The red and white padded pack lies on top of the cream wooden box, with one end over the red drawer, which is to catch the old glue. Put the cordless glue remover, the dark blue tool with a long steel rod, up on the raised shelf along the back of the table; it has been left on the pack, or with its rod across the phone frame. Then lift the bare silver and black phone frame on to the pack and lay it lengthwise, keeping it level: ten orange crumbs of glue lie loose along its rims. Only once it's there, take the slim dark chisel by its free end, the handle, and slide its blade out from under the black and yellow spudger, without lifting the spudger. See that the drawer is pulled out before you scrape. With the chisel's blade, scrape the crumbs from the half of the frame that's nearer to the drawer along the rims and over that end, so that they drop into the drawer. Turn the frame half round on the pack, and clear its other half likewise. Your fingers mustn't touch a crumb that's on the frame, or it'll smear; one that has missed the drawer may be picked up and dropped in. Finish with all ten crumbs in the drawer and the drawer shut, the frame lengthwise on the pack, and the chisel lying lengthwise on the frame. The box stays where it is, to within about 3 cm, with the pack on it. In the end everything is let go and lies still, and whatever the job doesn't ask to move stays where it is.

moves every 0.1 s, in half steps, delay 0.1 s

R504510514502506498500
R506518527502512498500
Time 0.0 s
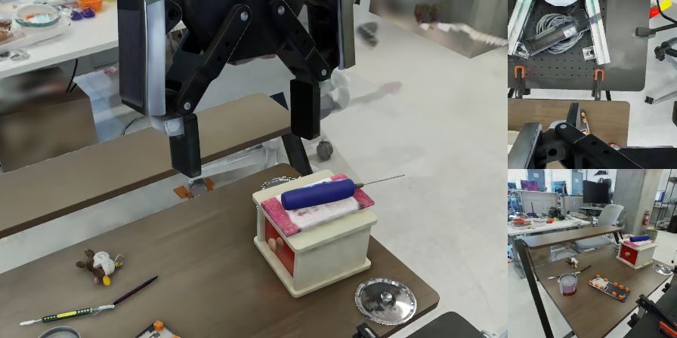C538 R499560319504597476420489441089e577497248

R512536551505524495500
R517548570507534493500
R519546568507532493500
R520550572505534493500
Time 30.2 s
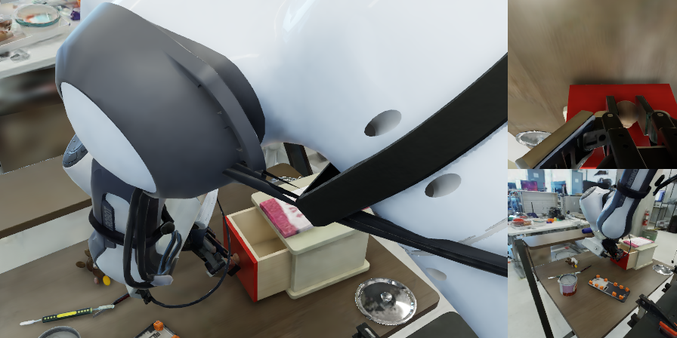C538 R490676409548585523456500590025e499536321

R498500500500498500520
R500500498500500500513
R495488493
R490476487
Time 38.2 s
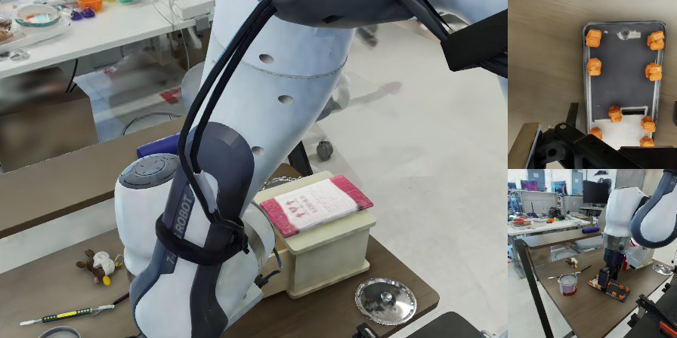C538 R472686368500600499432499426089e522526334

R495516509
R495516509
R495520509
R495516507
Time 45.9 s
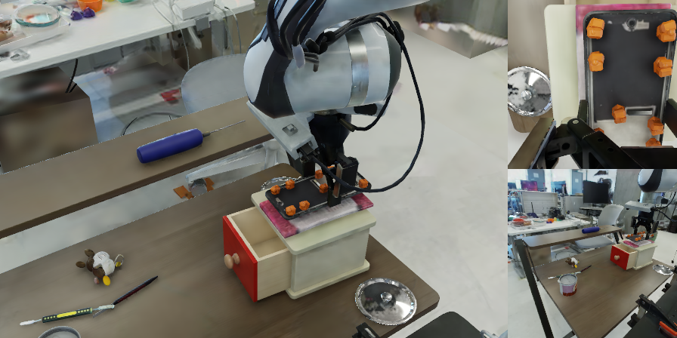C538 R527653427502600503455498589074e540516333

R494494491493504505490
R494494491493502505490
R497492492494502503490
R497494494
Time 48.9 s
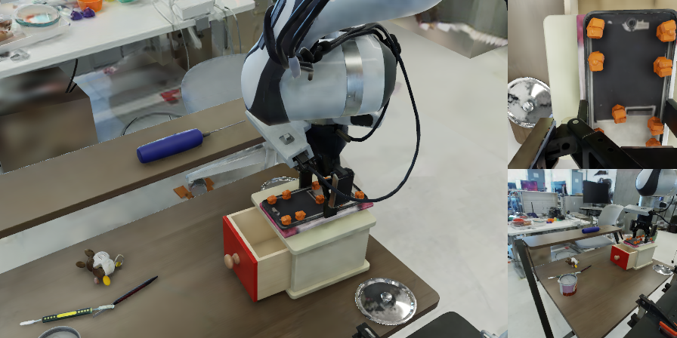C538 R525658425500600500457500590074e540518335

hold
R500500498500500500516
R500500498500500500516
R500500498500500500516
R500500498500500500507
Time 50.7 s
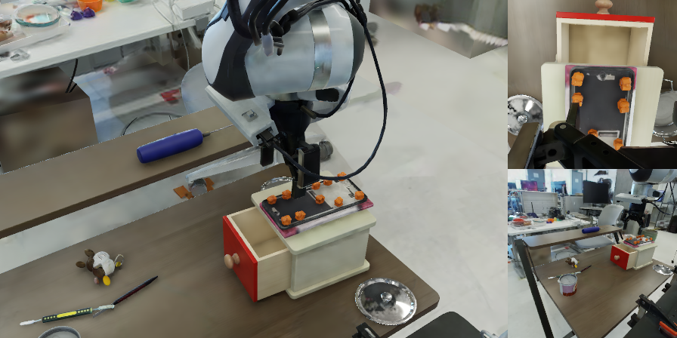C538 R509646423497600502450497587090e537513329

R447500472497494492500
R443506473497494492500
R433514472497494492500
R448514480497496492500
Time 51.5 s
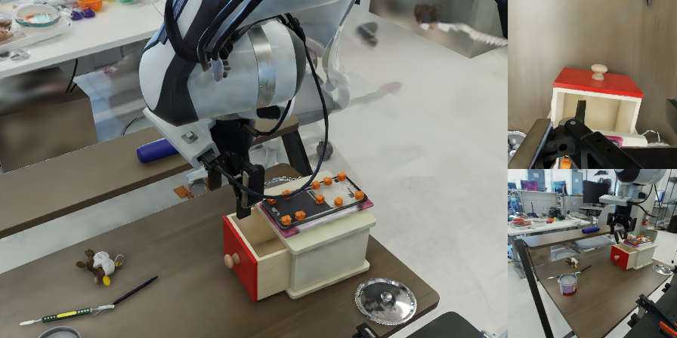C538 R489650414497600499443499582073e530515327

R441540501501496494480
R438544504503494493490
R427550501503494493500
R444540505503496493500
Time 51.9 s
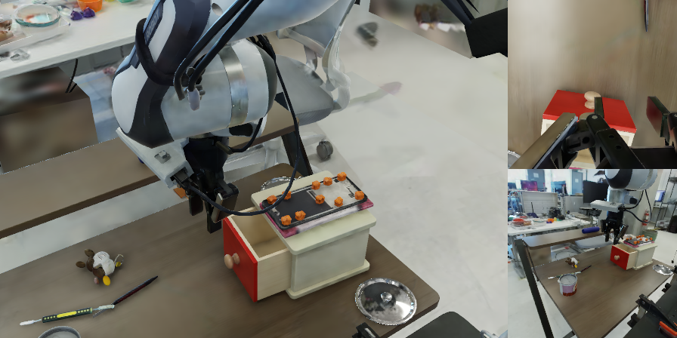C538 R479655412497600498439499580048e525519329

R440544503503496493500
R438546504503494495500
R430548503503494495500
R442540507503496495500
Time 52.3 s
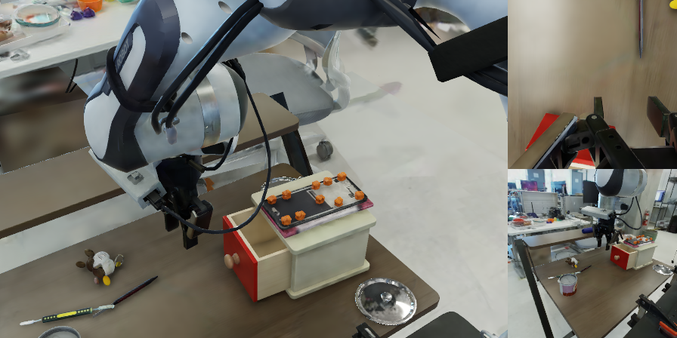C538 R470661409497600498436500577048e520524330

R447538508503496493500
R453534510503496493500
R457530511503496495500
R463528508503498495500
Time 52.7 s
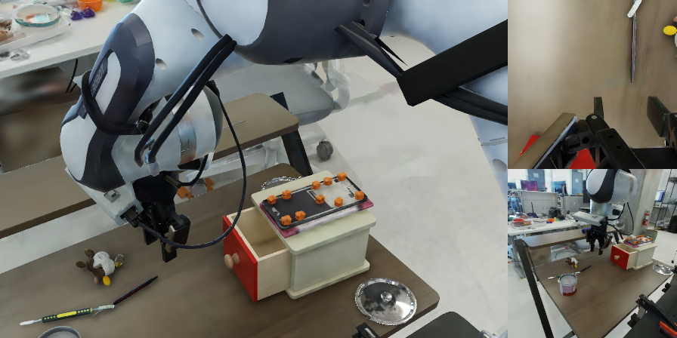C538 R462666407497600498434500575048e516528331

R469524509503498493500
R475520510503500493500
R480516511503500493500
R482514511503500495500
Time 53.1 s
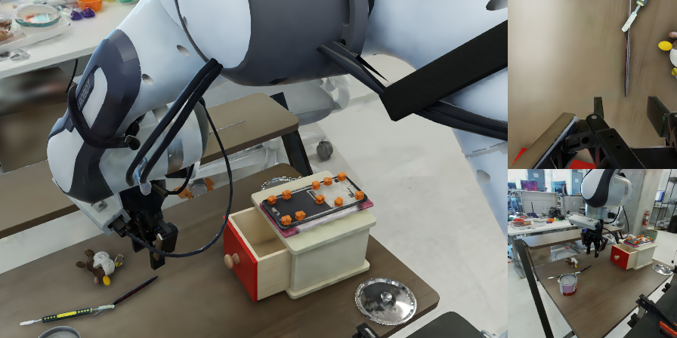C538 R458669407497600498432499574048e514531332

R481514509503500493500
R481514509503500493500
R481514509503500493500
R487512508503500493500
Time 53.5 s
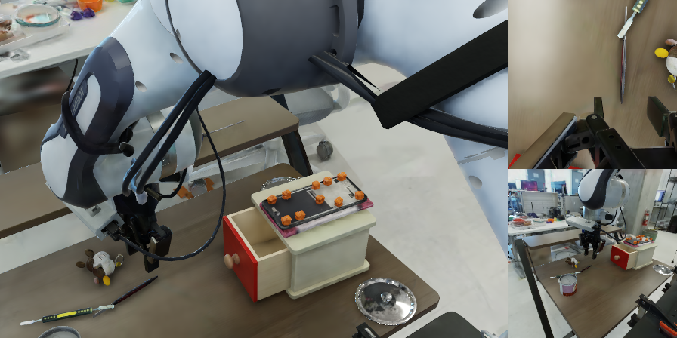C538 R456670406497600499432499573048e513533332

R493510509503502493500
R498506511503502493500
R498504512503502493500
R498504512503502495500
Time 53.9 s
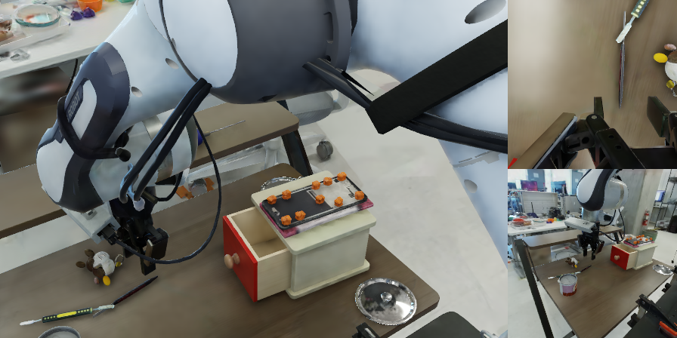C538 R454671406497600499431499573048e512534332

R498504511503502493500
R499506508
R501504504
R502502502
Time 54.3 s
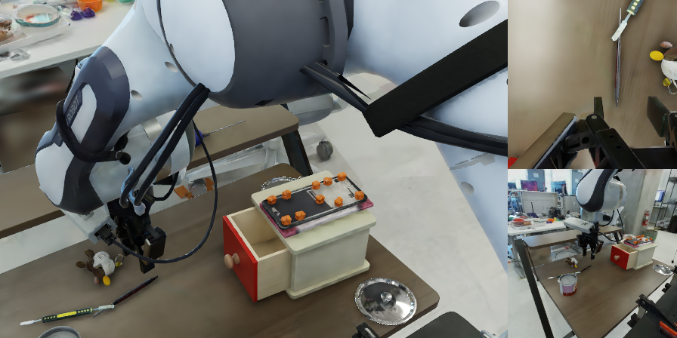C538 R454672407498600500432499573048e511535332

R504500501
R504498499
R504496499
R504498497
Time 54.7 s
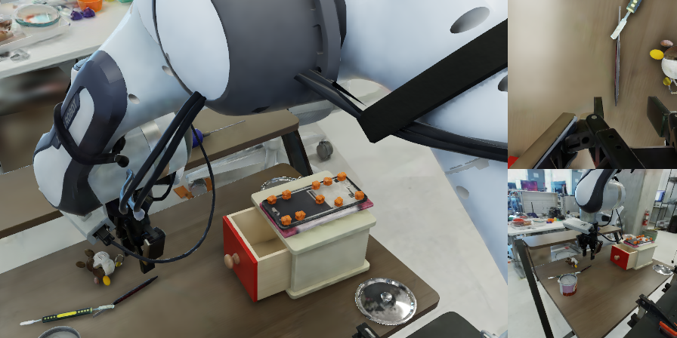C538 R454672408500600500432500573048e511536332

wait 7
R500514498
R500528498
R498546498
R496556501
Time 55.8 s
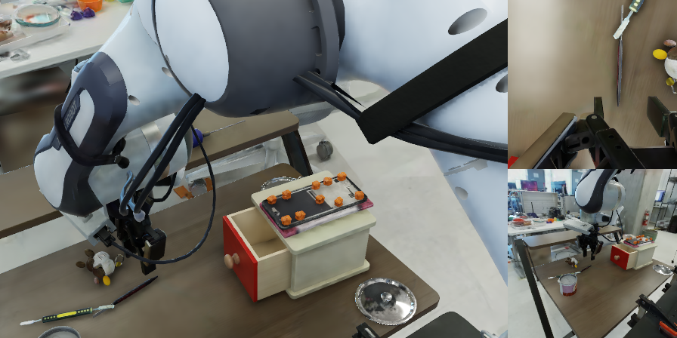C538 R454673407501600499432501573048e510537333

R493556505501502504500
R488544512
R484538517505502505500
R483530519505502505500
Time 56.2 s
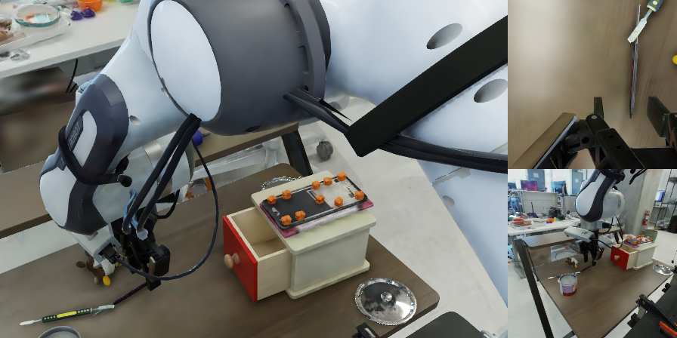C538 R456680405502600498432503573048e509540334

R482528517505502505500
R484528517505502505500
R484524517505502505500
R486524514505502505500
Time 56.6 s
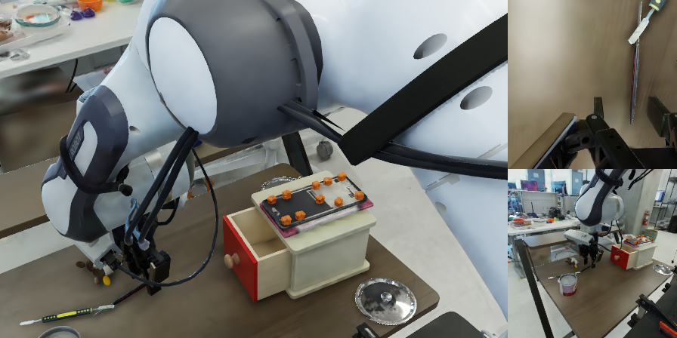C538 R455683406502600498432503573048e509542334

R486524514505502505500
R486522514505502505500
R486518514505502505500
R484512515505502505500
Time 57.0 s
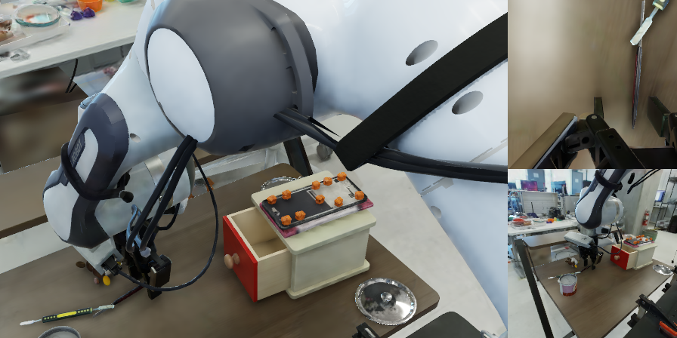C538 R455685406503600498432503573048e508544335

R484510515505502505500
R486508514505502505500
R490508512503502506500
R493506507
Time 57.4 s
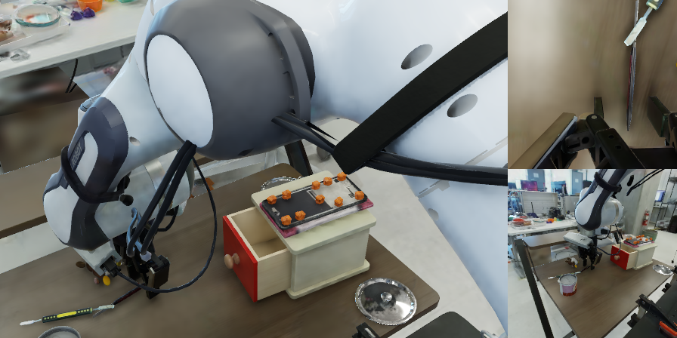C538 R454686407502600499432502573048e508545335

R496504503
hold
hold
hold
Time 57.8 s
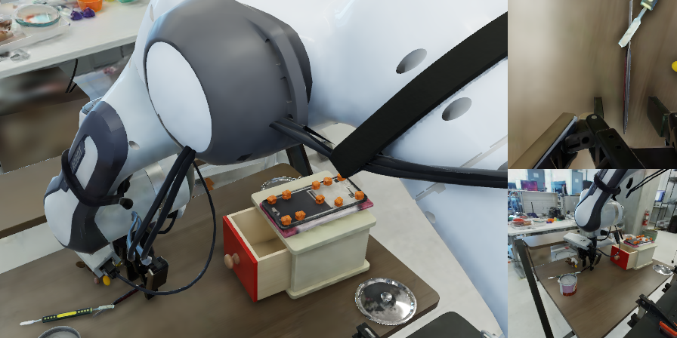C538 R453687407500600500433500574048e508546335

hold
R502498500498500500460
R502498500500500500460
R502498500500498500460
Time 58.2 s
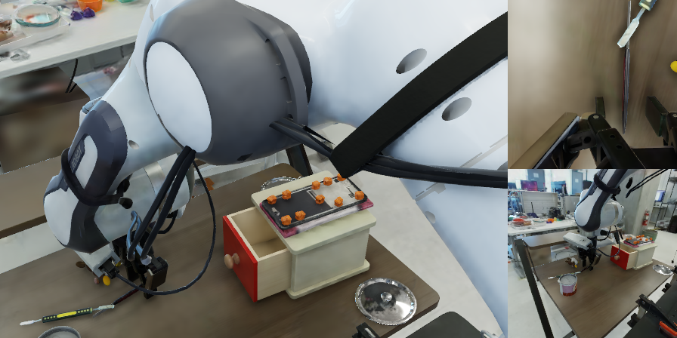C538 R453687408500600500433500574041e508546335

R502498500500498500464
R504500497498498500473
R504500497498498500483
R503500495498500500492
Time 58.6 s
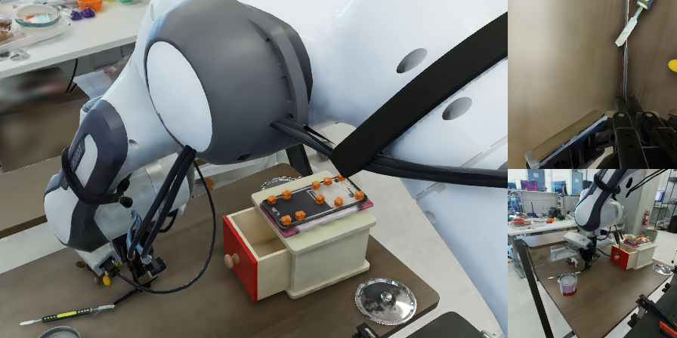C538 R453687408500600500433499574006e508546335

R501500496
R499500494
R499500494
R499500494
R499500494
R499500494
R499500494
R501498496
R501494496
R506494501
R511494504
R513494508
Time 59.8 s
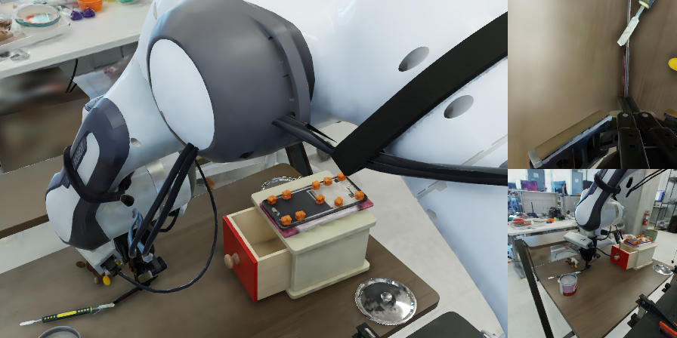C538 R453687408499600500433499574003e508546336

R518494511
R523492515
R523492517
R518492511
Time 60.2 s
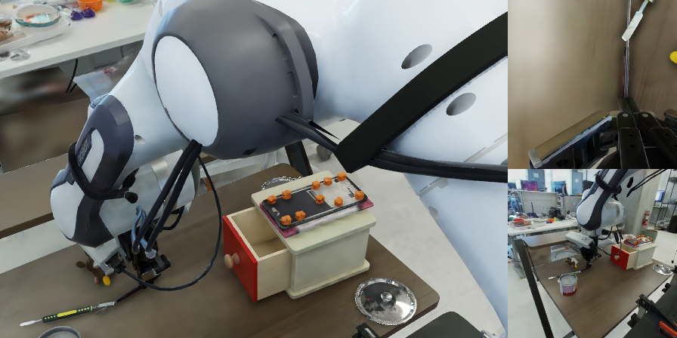C538 R455687409499600500433499574003e509546336

R511492508
R507492505
R505492503
R505492503
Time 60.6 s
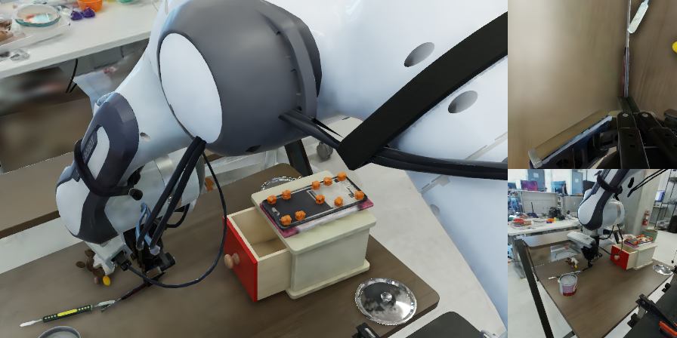C538 R456687410499600499433500574003e510546337

R505492503
R505492503
R505492503
R503492504
R503494504
R501494504
R502498502
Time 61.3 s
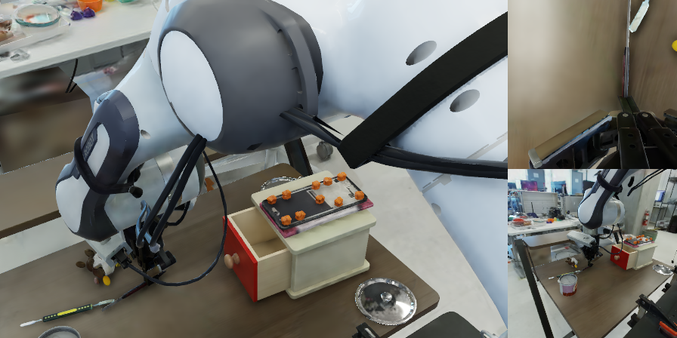C538 R457686410499600499433500574003e510546337

hold
hold
hold
hold
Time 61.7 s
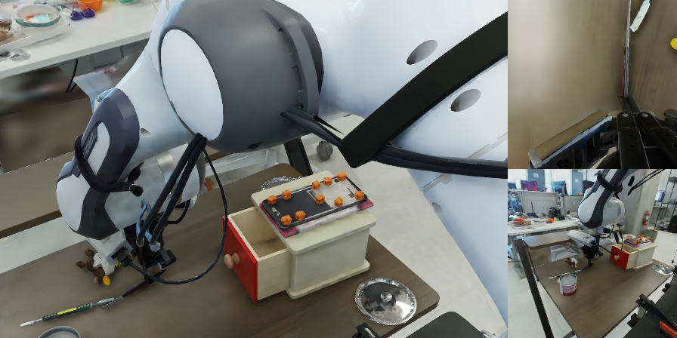C538 R457686411499600499433500574003e510546337

hold
hold
R509500507
R519500515
R528498526
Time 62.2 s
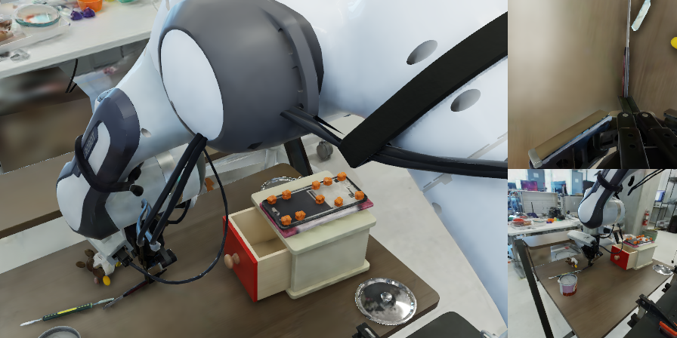C538 R457686411499600499433500574003e510546337

R533496531
R524472525
R515450518
R510426513500494502498
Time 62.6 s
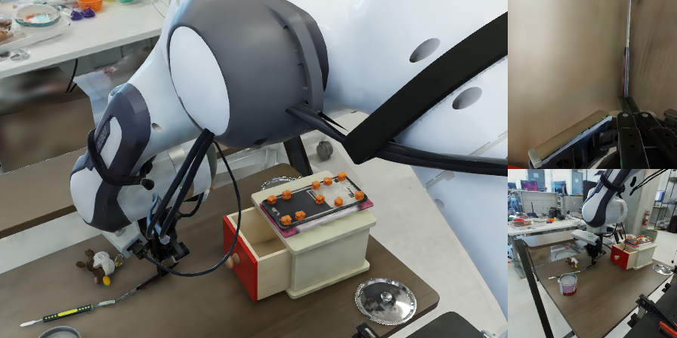C538 R462685414500600500433500574003e511546338

R511410508498490502498
R532408513498476500498
R552412520498464500498
R569418527500456500498
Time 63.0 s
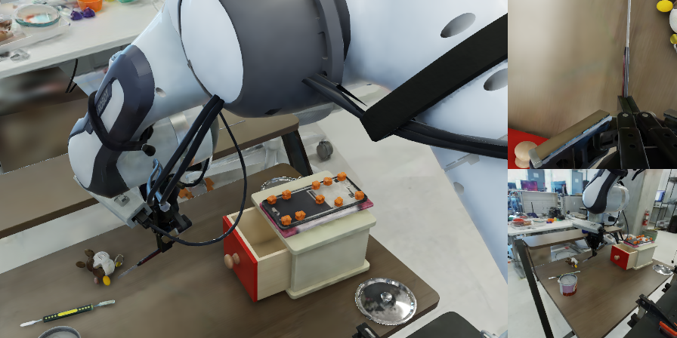C538 R464673418500600500427500568003e515538337

R573424529500452500498
R573428527498450500498
R569428526498448500498
R565428526500448502498
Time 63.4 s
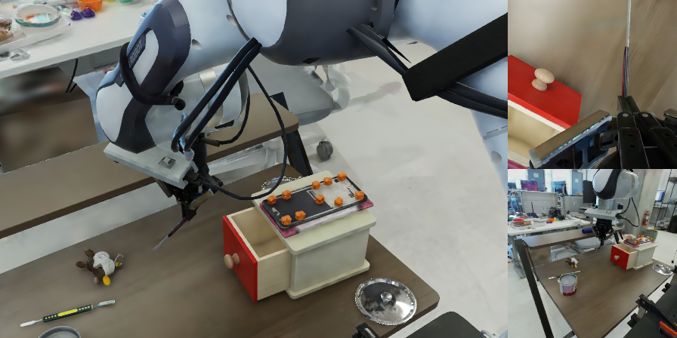C538 R474661425500600500413500549003e522531337

R563428528500448502498
R563436528500446500498
R563442528500446500498
R562456531500446500498
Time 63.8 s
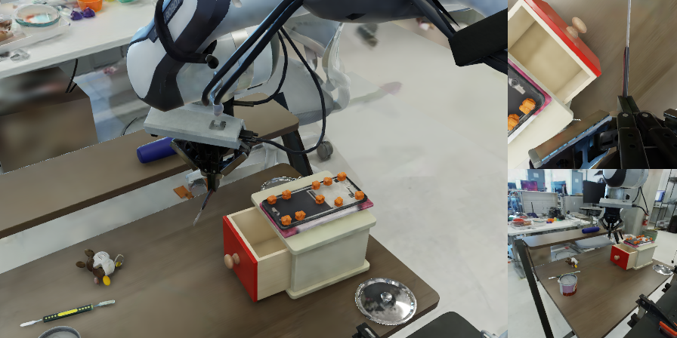C538 R485651430500600500403500524003e529526337

R562468533500448500498
R561482537502448502498
R561490541502448502498
R560494545502448502498
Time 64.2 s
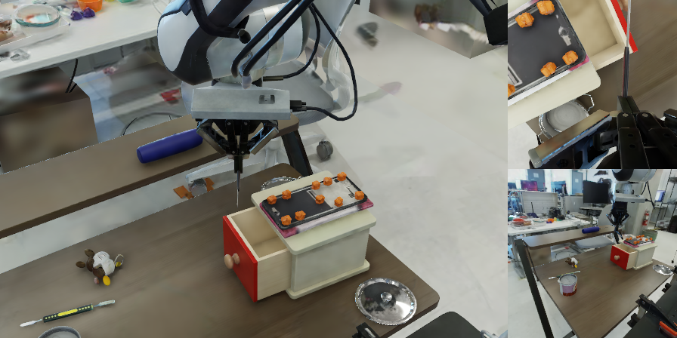C538 R495646435500600500400500497003e536524338

R556494546502450500498
R537496539502462500498
R528500538502468500498
R520504537502472502498
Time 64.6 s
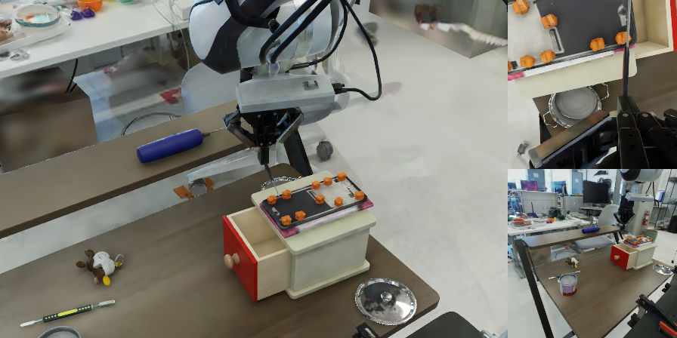C538 R504645439500600500403500474003e541524340

R518506538502474502498
R518508538502478502498
R514510534502482502498
R507516531502488500498
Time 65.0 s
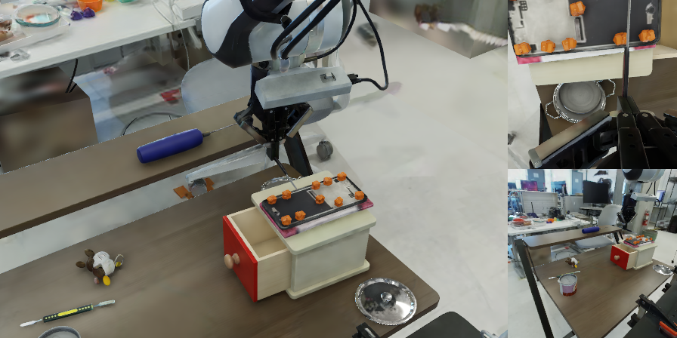C538 R508644441500600500407500462003e543524340

R502520528502490500498
R500524526502492500498
R500528526502494502498
R500524526
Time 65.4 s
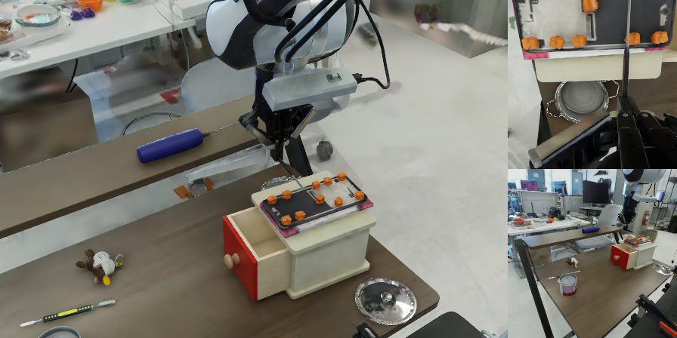C538 R510646442500600499409500458003e543525341

R498518529
R496512529
R495510529
R492508528
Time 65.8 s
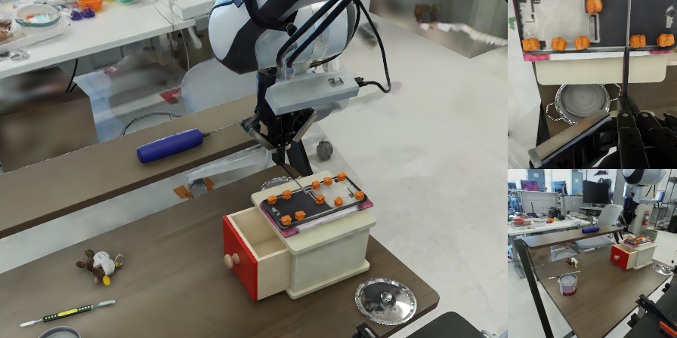C538 R510648442500600499410500457003e543526342

R494508527
R496508523
R497508517
R498506511
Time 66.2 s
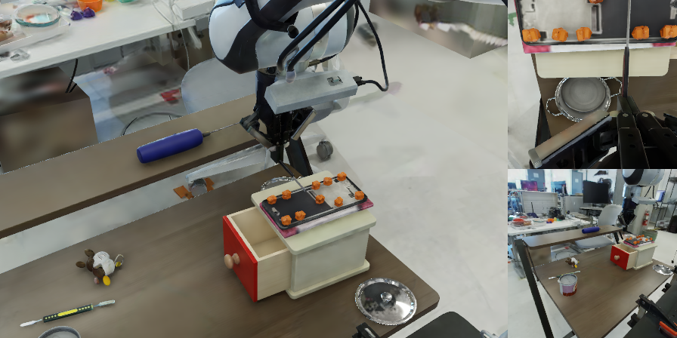C538 R510648444500600500410499456003e544528343

R497502507
R496500503
hold
hold
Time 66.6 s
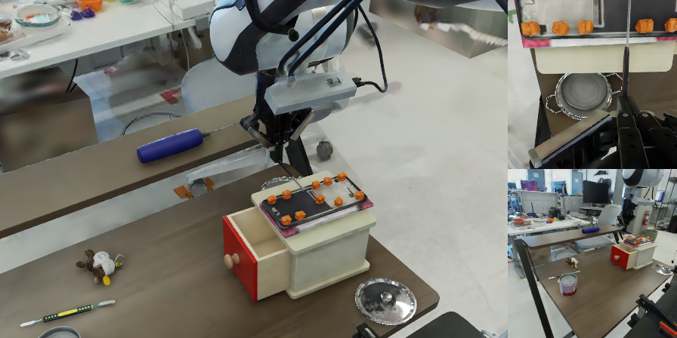C538 R510649445499600500410499456003e544529344

hold
hold
hold
R501498496
R501498496
R501498496
R501498496
R501498496
R501498496
R501498496
R501498496
R501498496
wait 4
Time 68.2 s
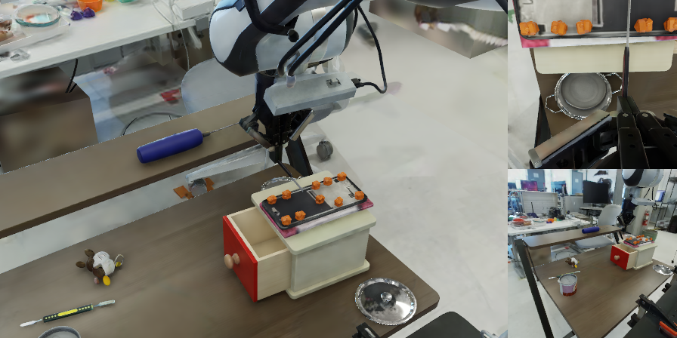C538 R509649445499600501410499457003e544529344

hold
hold
hold
hold
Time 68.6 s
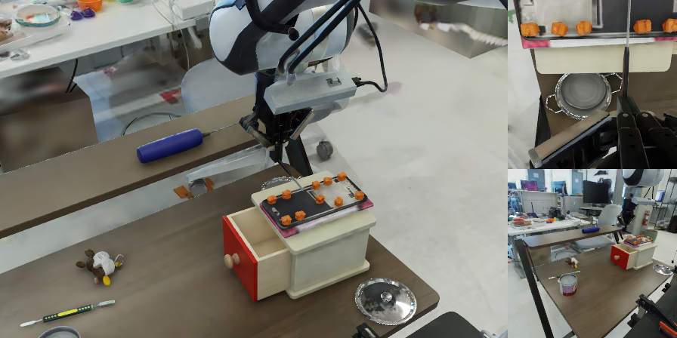C538 R509649445499600501410499457003e544529344

hold
R500512502
R500520502
R500526502
R498530502
R497528505
R493524505
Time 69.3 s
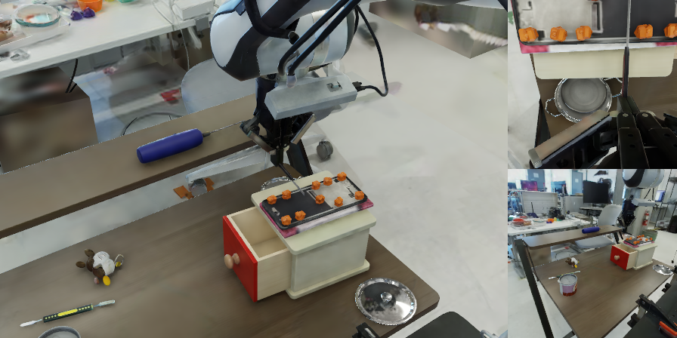C538 R510650444499600500410500457003e544529344

R484520503
R476516500
R465514495
R460512490
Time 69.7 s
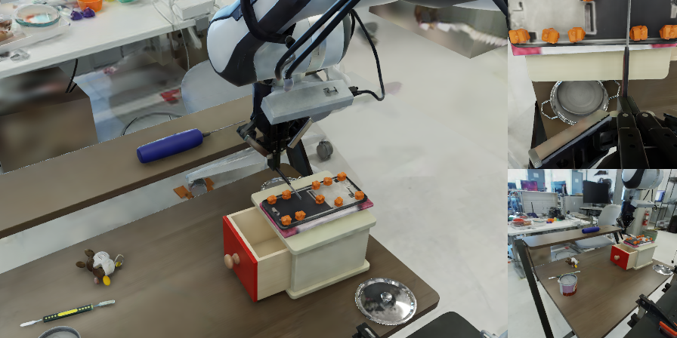C538 R508652443499600500410500457003e543529344

R456512489
R457510487
R459508486
R461506486
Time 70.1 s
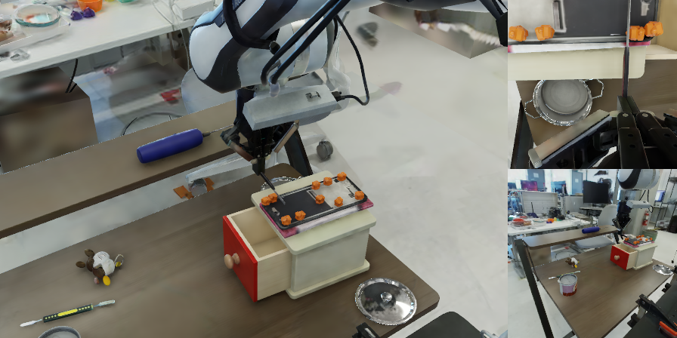C538 R501652440499600501410500457003e541529343

R463506486
R465506485
R474502490
R485498494
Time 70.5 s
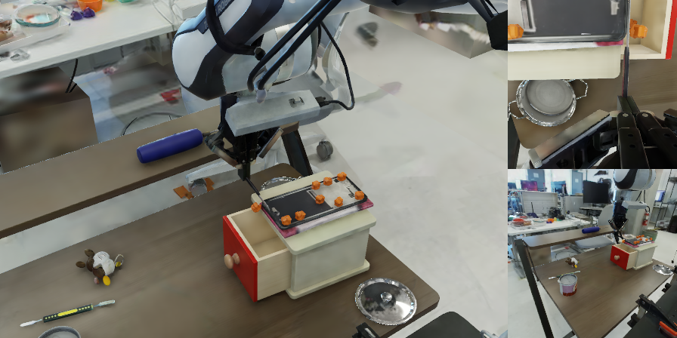C538 R495653438499600501410500457003e538529342

R496492501
R505486503
R517472507500496500498
R526460508500492500498
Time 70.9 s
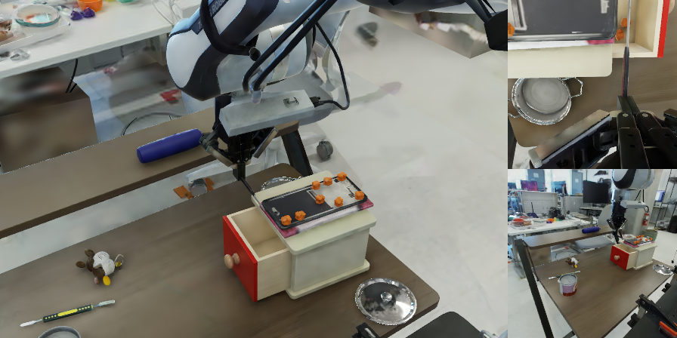C538 R494652437499600501410500457003e538529342

R535466503498476500498
R540476496496462499498
R543488487494452499498
R540496482494446499498
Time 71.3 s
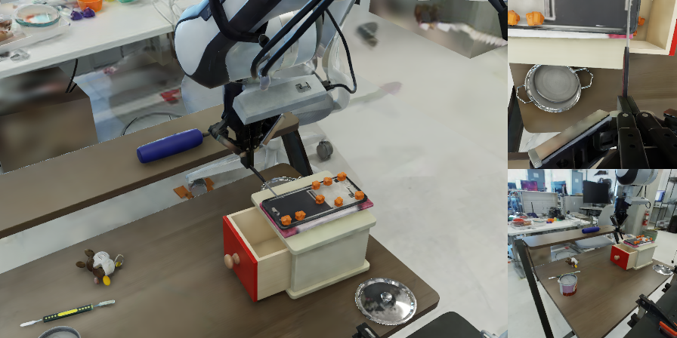C538 R498648440500600503415502448003e540526341

R535500480494444501498
R533498481494444501498
R522496486494458503498
R518496489496462503498
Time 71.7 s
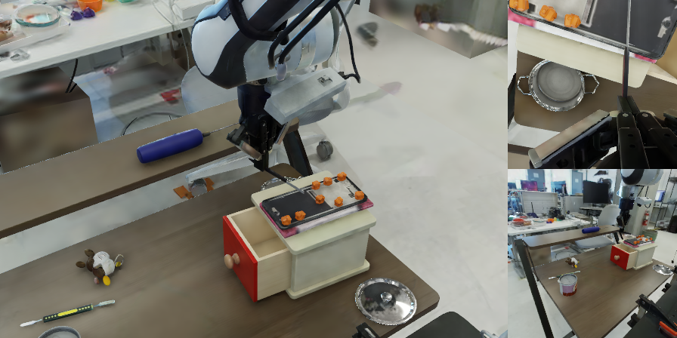C538 R503648438501600502429502430003e543524341

R517496491496464503498
R517496491496464503498
R513496494497470505498
R515494494499470504498
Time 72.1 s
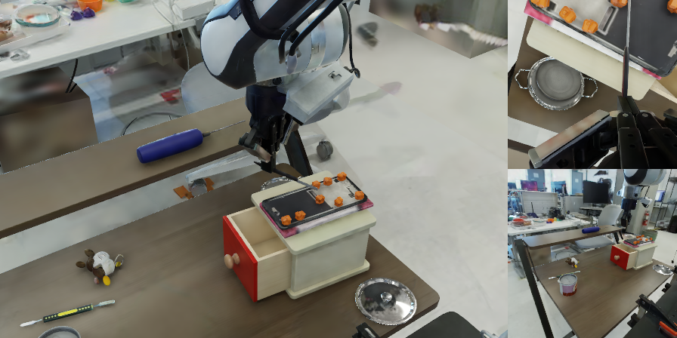C538 R506648437501600501443501418003e546523340

R515494494499468504498
R515494496499470504498
R510496498499478504498
R504496499499486504498
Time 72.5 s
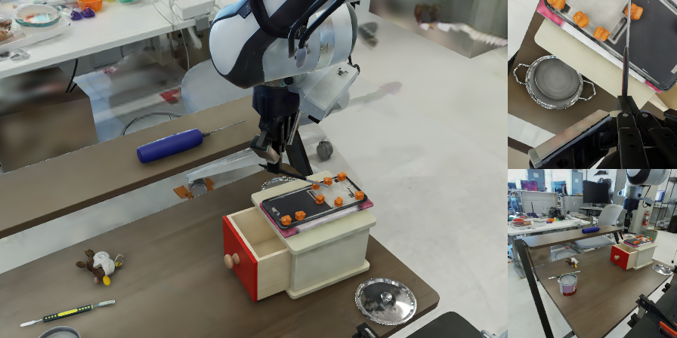C538 R509648436500600500454500411003e547523340

R500496500501490504498
R498496500501492504498
R498494502501494504498
R498494502
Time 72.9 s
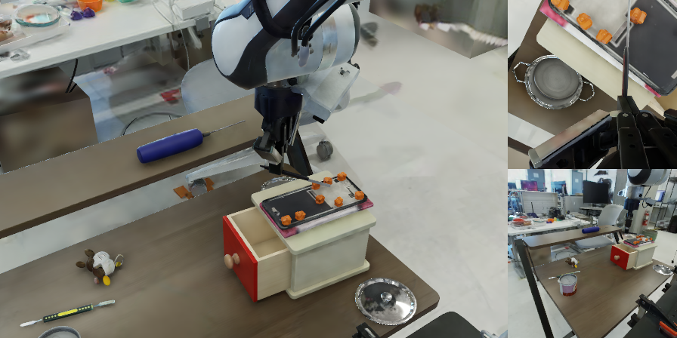C538 R509648435500600500457500410003e548522340

R501496504
hold
hold
hold
